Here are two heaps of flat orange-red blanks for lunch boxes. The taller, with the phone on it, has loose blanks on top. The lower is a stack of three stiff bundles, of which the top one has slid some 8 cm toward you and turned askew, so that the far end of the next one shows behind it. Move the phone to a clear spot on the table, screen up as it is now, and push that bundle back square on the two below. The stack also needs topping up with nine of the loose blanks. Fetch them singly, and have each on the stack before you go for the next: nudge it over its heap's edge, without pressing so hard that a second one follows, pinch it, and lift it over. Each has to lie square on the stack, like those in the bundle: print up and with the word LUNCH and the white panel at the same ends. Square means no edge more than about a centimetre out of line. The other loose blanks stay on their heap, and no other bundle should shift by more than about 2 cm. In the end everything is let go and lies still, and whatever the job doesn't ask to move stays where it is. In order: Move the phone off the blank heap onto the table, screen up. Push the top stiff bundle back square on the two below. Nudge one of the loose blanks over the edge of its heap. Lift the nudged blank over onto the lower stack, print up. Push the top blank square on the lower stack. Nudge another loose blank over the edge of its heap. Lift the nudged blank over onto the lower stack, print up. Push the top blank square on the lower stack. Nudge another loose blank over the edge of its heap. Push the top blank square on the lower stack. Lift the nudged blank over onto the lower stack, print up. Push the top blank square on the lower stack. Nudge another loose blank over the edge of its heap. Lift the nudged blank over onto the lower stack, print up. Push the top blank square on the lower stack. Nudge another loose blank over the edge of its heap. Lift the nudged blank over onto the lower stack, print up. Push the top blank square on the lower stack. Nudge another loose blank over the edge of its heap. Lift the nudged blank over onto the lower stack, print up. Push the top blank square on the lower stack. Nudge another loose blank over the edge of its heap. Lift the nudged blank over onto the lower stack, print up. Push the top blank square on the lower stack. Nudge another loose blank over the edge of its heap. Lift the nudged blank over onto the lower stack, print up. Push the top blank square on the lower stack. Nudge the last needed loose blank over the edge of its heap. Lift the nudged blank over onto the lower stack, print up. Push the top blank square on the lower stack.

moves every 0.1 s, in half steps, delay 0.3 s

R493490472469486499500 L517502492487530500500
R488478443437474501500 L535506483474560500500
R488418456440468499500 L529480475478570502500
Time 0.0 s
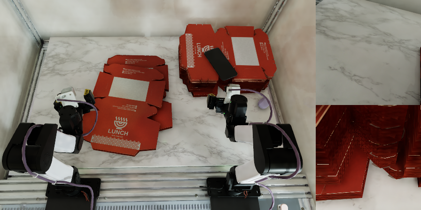C562 R574725383499547588600502500093 L416715377482521596597488521093

R489380470450468498500 L533466474484574502500
R488406479449468497500 L534458478487574503500
R489434483443468496500 L531452478491572505500
R489458509442468495500 L531454475492570506500
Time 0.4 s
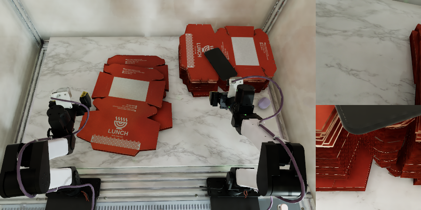C562 R574714382493560580600501508093 L414712374499527596599489504093

R489472534443466492500 L532460472495568507500
R483482544443464492500 L534470468494568505500
R479484542440464491500 L532476467492566503500
R483464575459468489500 L531478465492566503500
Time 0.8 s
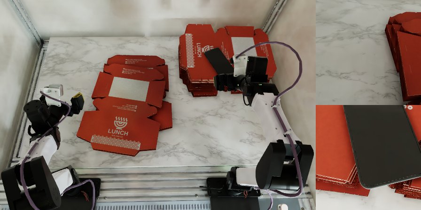C562 R573696388485574566598500522093 L413705371524531592597490478093

R489446608477472490500 L530478461494564502500
R489464567485480494500 L531474455497564502500
R489494509483488495500 L533470451498562501500
R488522459476492499500 L534464450497562500500
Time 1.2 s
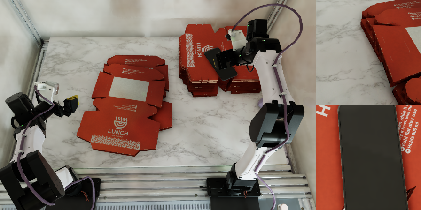C562 R573688407482585550594499535093 L413700369546535581588493453093

R490516465482494499500 L536460449499562498500
R492508481490496500500 L524460466500556500500
R494504489494498499500 L511460481500548500500
R493502495 L514468482499532496500
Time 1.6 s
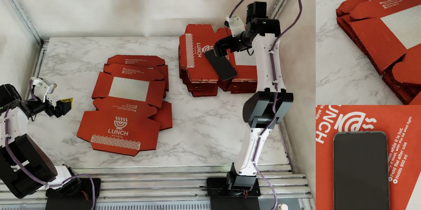C562 R573685413482587546592498540093 L412696366564540565572498431093

R496500498 L518476478498518491500
L522484473496510488500
R501506502 L517484479496504488500
R501506502 L512484486496502488500
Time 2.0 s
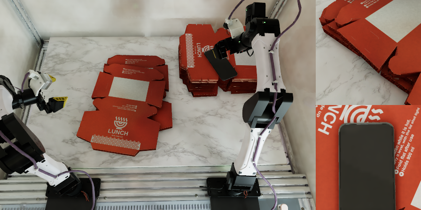C562 R572686411481588543591499541093 L410692368573544552556504418093

R501506502 L510484487494500489500
R501504502 L510486490496500488500
R501504502 L508486494497500490500
R501504502 L506488498499500493500
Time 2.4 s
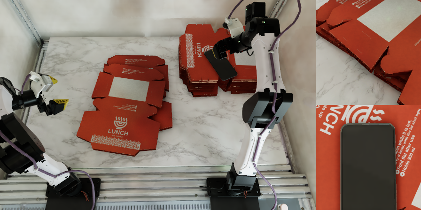C562 R572685411481588543591499541093 L412692365576543549553503415093

L503492500
hold
hold
hold
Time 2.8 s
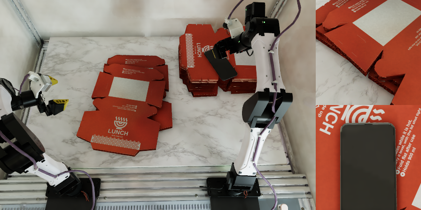C562 R572686411481589543591499541093 L413690364577541548553500415093

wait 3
R503546498481500492500 L504534486492516516494
R506590495464500483500 L508566471485532532494
R503612508462498481500 L504590463479538542491
R500610510468498485500 L502598458478540546494
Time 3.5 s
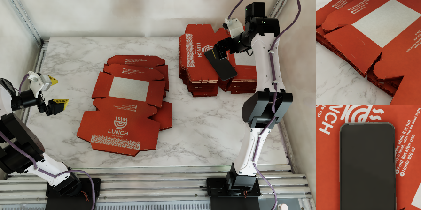C562 R572686412482589542591499541093 L413690364578541548553500415092

R499580496480498490500 L499600457480540546491
R500550490491498495500 L495604455480538546494
R501520489 L495604455482538545491
R501494494 L494606457483538546494
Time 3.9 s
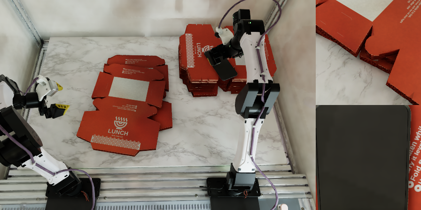C562 R571705414488596525591500542093 L413700361576555534540501408081

R501494494 L494602464486534544492
R501494494 L496598470489530541495
R501494494 L497592474494526538494
R501494494 L497588477494524535500
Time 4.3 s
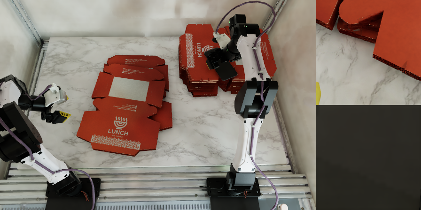C562 R572710414490597523591500542093 L413712357569570517523501403070

R501494494 L497578477494520531495
R501494494 L497568474493516526500
R501494494 L494550477493512521500
R501494494 L494536482494508515500
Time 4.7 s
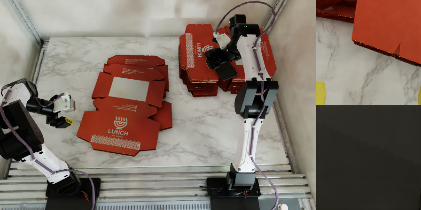C562 R572710414490597523591500542093 L415723354561579507512500401063

R501494494 L493526488496506511500
R501494494 L496524485496506511500
R501494494 L498522484495506509500
R499494496 L498522484495506509500
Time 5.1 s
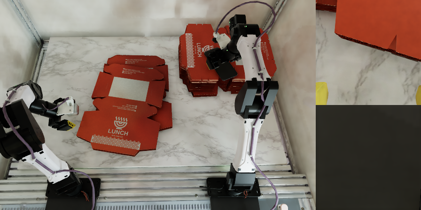C562 R572710414490597523590500543093 L415727353556582504508500400061

R500494497 L497516487495504507500
R500494497 L498510491497502505500
R500494497 L499506496
R499494498
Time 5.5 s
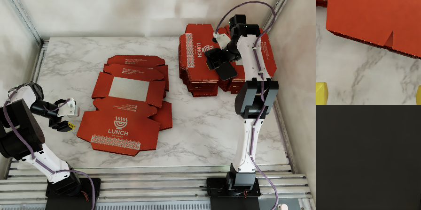C562 R572710414490597523590500543093 L414729351554584503506499400061

R500494500
R500494500
R500496500
R500496500
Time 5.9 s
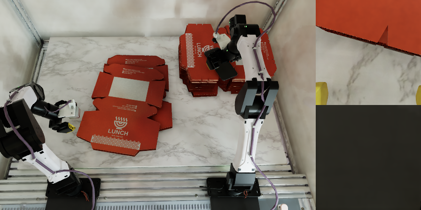C562 R572710413490597523590500543093 L414730351553585501505498400061

R500496500
R500496500
R498496501
R500496503
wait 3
R500498500500500500477 L512494499503504500500
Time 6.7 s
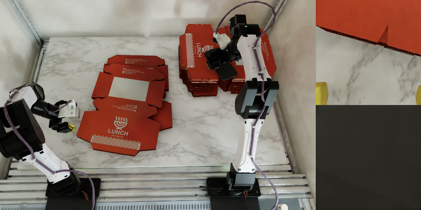C562 R572710413490597523590500543093 L414730351553585501505498400061

R500500497498500501477 L522488495506508501500
R501498492493500501488 L531488494506512501500
R499496486490500500493 L530486496507512502500
R501470492496502501493 L529484498508510501500
R507454505504504502493 L529486495508508501500
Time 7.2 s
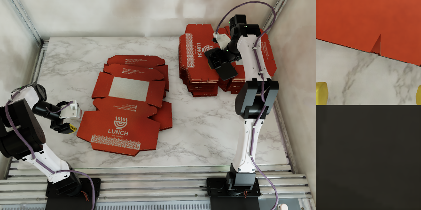C562 R571710413489597522590500543078 L416731350553585499503497400061

R521454481513508500490 L535486490506506498500
R533468451516514500490 L540486489505506496500
R538486403508516501490 L540484489503502495500
R541462397516518500490 L539482492505500493500
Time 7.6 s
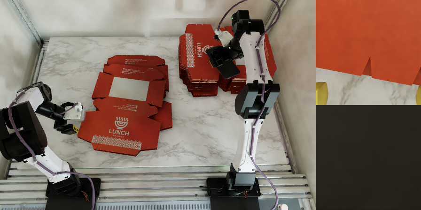C562 R571702410489597523590500543078 L420731348551586497497498400061

R536460410526518500490 L542482492505496493500
R530478412524516499490 L542482492505492491500
R527512415520516500490 L541482493504490492500
R528534419517514499490 L538482496505490493500
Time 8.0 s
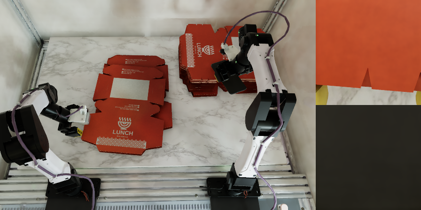C562 R576702388490598517592503538078 L425731346550586495493498400061

R527554441520512500490 L536482497505490493500
R525564460523510500490 L532484498507492492500
R520584490524506499490 L530488496504496492500
R513600510526502497490 L531492494501498492500
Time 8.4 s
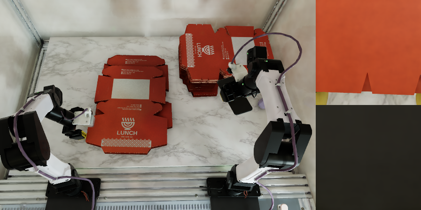C562 R579705367492598520595502532078 L429731343550587495496497400061

R508614517520500500490 L526492497503500490500
R507618515517498499490 L523488500504500492500
R506594523514498499490 L518486504505500491500
R506580531513498500490 L518486504505502491500
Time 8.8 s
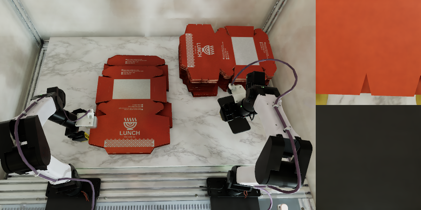C562 R580722355493598520596501529078 L431732341550587496498496400061

R506554531511500501490 L518484504507502492500
R505538526511500501490 L518484504507502492500
R505522522510500500490 L515486503507502492500
R505516522508500501490 L512488506507502492500
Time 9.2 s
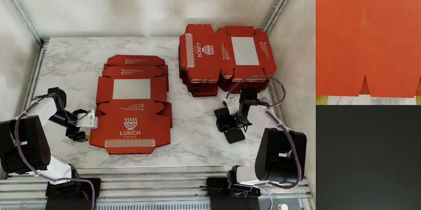C562 R580738351493598520596501530078 L432732341550587495499495400061

R503512520507500502490 L509488505505502493500
R504512518 L508490507505502493500
R502512516 L505492506503502495500
R503512513 L504494505
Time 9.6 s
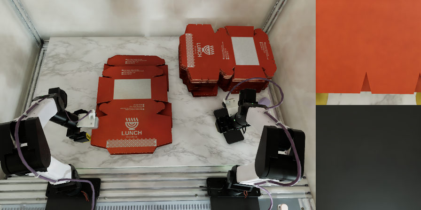C562 R580740352493597522596500530078 L433731341551586496499496400061

R501510512 L501496504
R499506508
R498502507
R498500504
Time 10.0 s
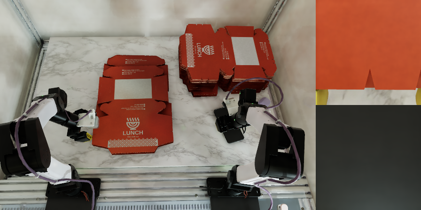C562 R581741353493597523596500529078 L434730341553585497499497400061

hold
hold
hold
hold
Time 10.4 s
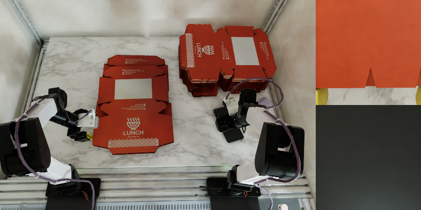C562 R581742354492597524596500530078 L434730341553585497498498400061

hold
L497502500
L496504498
R498500491496502501516 L477498493491494502500
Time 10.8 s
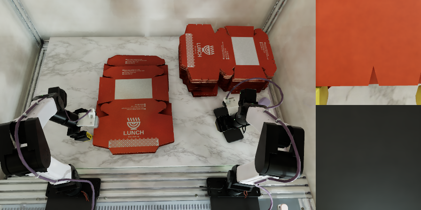C562 R581742354492597524595500530078 L434730342554584497497498400061

R496500482491502502516 L454492488484490502500
R492450486492510503512 L480448490486472501509
R487402493497518505500 L511414489487456503509
R477388510506540511500 L544424485489442506510
R468398520512558516500 L557448491492428506506
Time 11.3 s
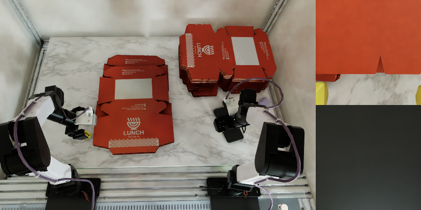C562 R580742354492597524596501530092 L432727343555584499501498400063

R459434509507570522500 L557484491488416504508
R460452504503576526500 L552510495487408506505
R463450508505578526500 L543512507491404507507
R466442514511580527500 L539506520499400508505
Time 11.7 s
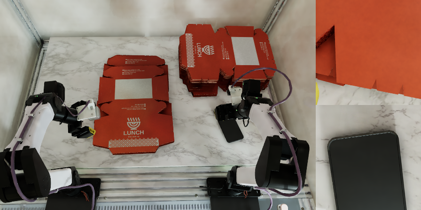C562 R578726360492593535599504514092 L440713341555583511520500402075

R468438518514580527500 L530506519505396506506
R470436521515580529500 L525506516509394505500
R474434531518580529500 L519504511514392502500
R473432539522580531500 L517500509519392498500
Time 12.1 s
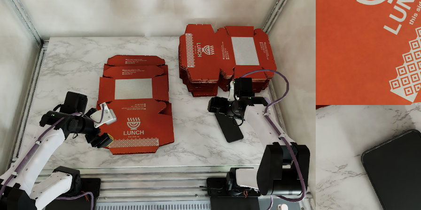C562 R569722362489591540596519482092 L455713334550585520548493412084

R477446549520578532500 L519498508522392495505
R479460557520578532500 L523492510526392495505
R484466564520578532500 L526494507528396493505
R484472566520576535500 L528488506530398489500
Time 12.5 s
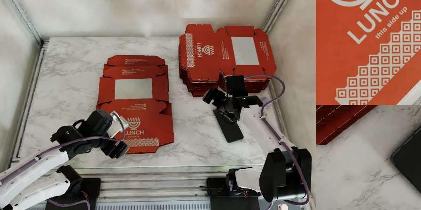C562 R562716365490588547581535453092 L465714325539587531571493430087

R485472568521576537500 L521490504534400486500
R485466568524574537500 L514492499538404483500
R483464569524572537500 L511502494538412483500
R482464568524570537500 L513510490536420487500
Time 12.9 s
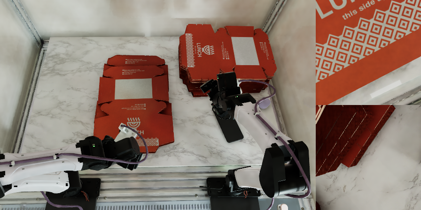C562 R558715372491583555554550433092 L473718315522589541590498456092

R482468565522562534500 L517522502534440486500
R483472559521556530500 L527530515530458484500
R496476557516540518500 L506534536529474488500
R508478555511526507500 L494538548528484491500
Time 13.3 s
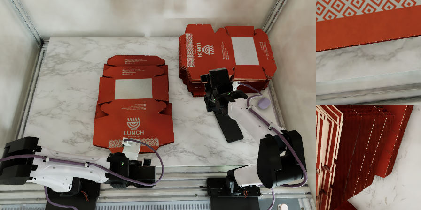C562 R553714381494578563522562425092 L478722307506587549599500486092

R517488550506518501500 L490526549528490493500
R516498543502512496500 L490514546529492495500
R519500528502512496500 L501498543528494493500
R515496516502510496500 L499494544529494495500
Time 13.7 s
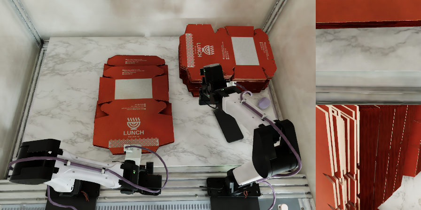C562 R550713388496575566504566425092 L479729305502586550600500497092

R511486511505508496500 L495494542529494498500
R511484511505508496500 L493494543529494498500
R511484511505508496500 L494492541526494497500
R511484511505508496500 L496488534523496497500
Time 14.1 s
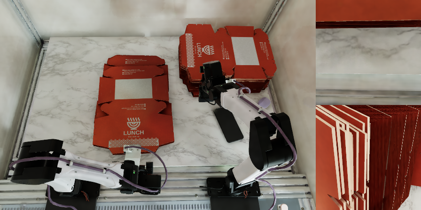C562 R551715391497576565503565424092 L479731305502586551600499497092

R512488509503508498500 L501486527520498497500
R511494504502506496500 L500488520517498499500
R510500500500504497500 L500490516513500500500
R506500498 L499494508508500501500
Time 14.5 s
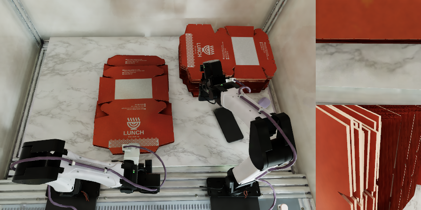C562 R551714392497575566503566425092 L478732308502584555600499499092

R503502498 L500496503
hold
hold
hold
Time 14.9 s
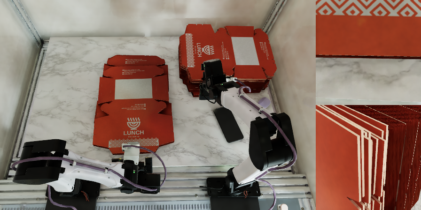C562 R552713393500574567501567426092 L479730311502579561600498500092

hold
L504494515499504498500
L511490530498508497500
L508490539498510497500
L507488541498514494500
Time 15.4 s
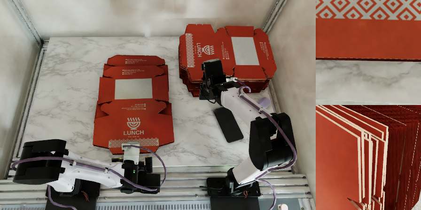C562 R552713393500574567501567426092 L479730311502579562600498500092

L507488535498516494500
L508488539501516494500
L512486544502512493500
L514484547502510493500
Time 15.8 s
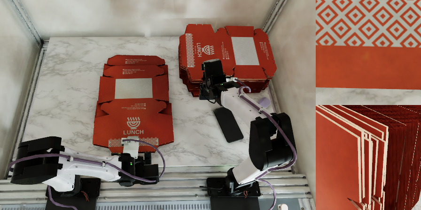C562 R552713393500574567501567426092 L477731316502580560600498499092

L520482551504508492500
L521482552505506491500
L525480554508504491500
L529480556511502491500
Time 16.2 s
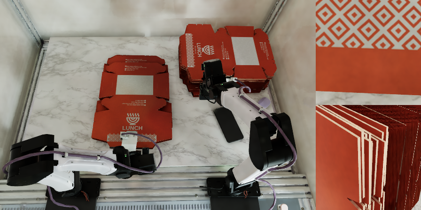C562 R552713393500574567501567426092 L475732321502582558600500497092

L525480551511502491500
L523482548509500493500
L520482545509498493500
L519484544511496494500
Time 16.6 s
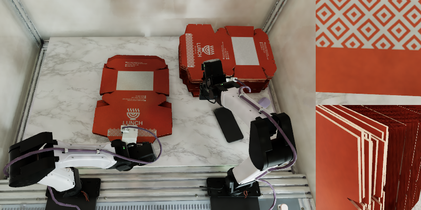C562 R552713393500574567501567426092 L475732327502582557600501496093

L523480538511498491500
L524476534513498490500
L528472532513498487500
L528472529513498487500
